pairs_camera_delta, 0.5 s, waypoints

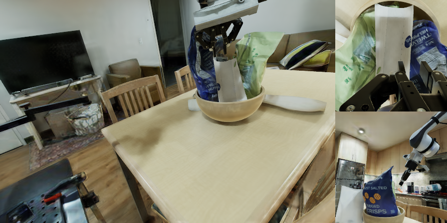R 172 -199 538, 32 55 77, -95 17 27, 29. Camera 388, -16 -89 -43

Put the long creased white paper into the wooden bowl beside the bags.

position x=-22 y=-18 z=-34 rotation rx=-0.4 ry=-0.1 rz=+0.3 grip=-1
